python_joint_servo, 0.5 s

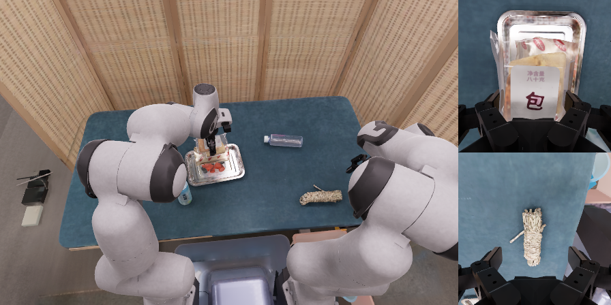R joints -11 -4 -26 -145 16 127 -8, 341 -447 151, -3 34 -94, -100 -8 0, 85. L joints -6 12 -10 -126 4 138 15, 530 101 146, 0 1 -100, -98 -21 0, 75. Camera -139 25 1130, 54 0 -84, -2 -100 -1
right.servo_j([-0.197, -0.075, -0.455, -2.534, 0.285, 2.211, -0.139])
right.gripper.move(0.085)
left.servo_j([-0.108, 0.213, -0.168, -2.201, 0.065, 2.404, 0.257])
left.gripper.move(0.075)

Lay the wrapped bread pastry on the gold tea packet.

right.servo_j([-0.198, -0.075, -0.455, -2.534, 0.285, 2.211, -0.139])
left.servo_j([-0.103, 0.173, -0.172, -2.231, 0.039, 2.397, 0.272])
